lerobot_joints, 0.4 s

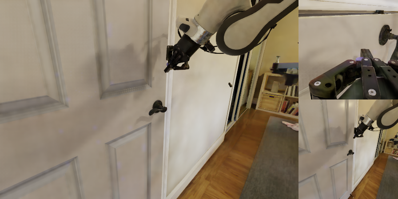R joints -6 21 5 -110 -23 174 -68, 778 6 302, 69 -3 -73, -73 3 -69, 0. Camera 406 538 382, 63 -71 -32, -74 -67 0
{"j1.pos": -6.0, "j2.pos": 21.0, "j3.pos": 5.0, "j4.pos": -109.8, "j5.pos": -22.9, "j6.pos": 173.6, "j7.pos": -68.5, "grip.pos": 0}

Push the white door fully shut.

{"j1.pos": -7.2, "j2.pos": 28.8, "j3.pos": 7.3, "j4.pos": -97.9, "j5.pos": -21.5, "j6.pos": 170.7, "j7.pos": -71.7, "grip.pos": 0}
